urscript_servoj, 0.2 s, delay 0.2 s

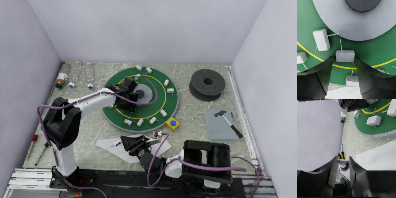R joints 80 102 25 69 48 75, 169 71 115, 85 53 -9, 12 -35 -93, 26. L joints -34 111 79 -34 -9 -18, 359 84 49, 41 -9 -91, -23 -97 -1, 53. Camera -104 -44 867, 54 2 -84, 3 -100 0
servoj([1.4035, 1.7831, 0.4378, 1.2042, 0.8383, 1.3138]) # right
rq_move(180) # right
servoj([-0.5859, 1.9440, 1.3773, -0.6010, -0.1515, -0.3186]) # left
rq_move(102) # left

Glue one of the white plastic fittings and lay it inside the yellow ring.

rq_move(196) # right
servoj([-0.5925, 1.8477, 1.5150, -0.8342, -0.1314, -0.2758]) # left
rq_move(100) # left
